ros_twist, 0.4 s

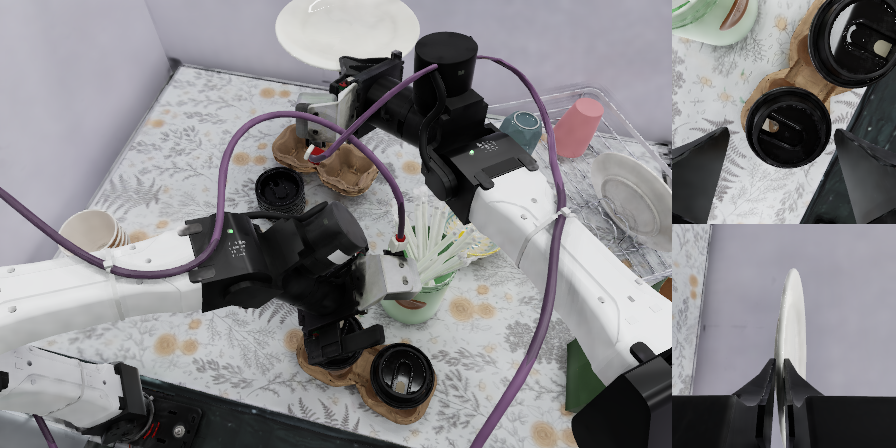R 439 83 352, 48 86 -16, 25 4 97, 5. L 178 18 149, 18 -54 -82, -93 -36 3, 87. Camera -31 -23 750, 51 13 -85, 24 -97 0

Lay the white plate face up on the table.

right_twist: {linear: {x: 0.000, y: 0.000, z: 0.000}, angular: {x: 0.00, y: 0.00, z: 0.00}}
right_gripper: {position: 0.000}
left_twist: {linear: {x: -0.002, y: -0.001, z: 0.011}, angular: {x: -0.01, y: 0.00, z: 0.01}}
left_gripper: {position: 0.088}
